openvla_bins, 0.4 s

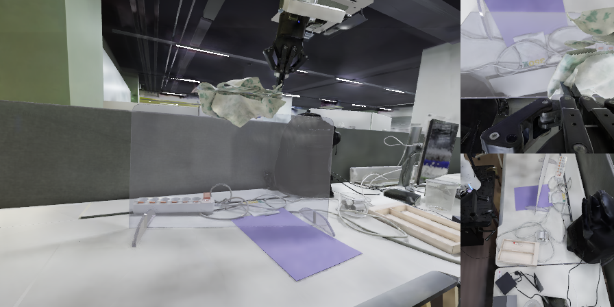R 146 -210 558, -13 90 42, -98 -6 -16, 4. Camera 330, 5 -99 -12

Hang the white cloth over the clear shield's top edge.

126 117 145 127 127 128 2
